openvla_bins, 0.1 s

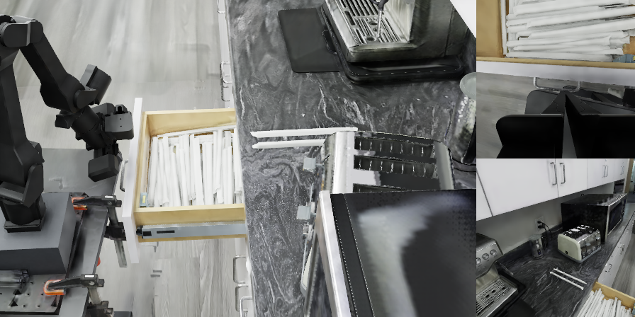R -272 -2 1341, 31 51 80, 15 81 -57, 0. Camera 864, 0 -74 -68

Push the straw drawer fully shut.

130 130 130 128 129 128 8
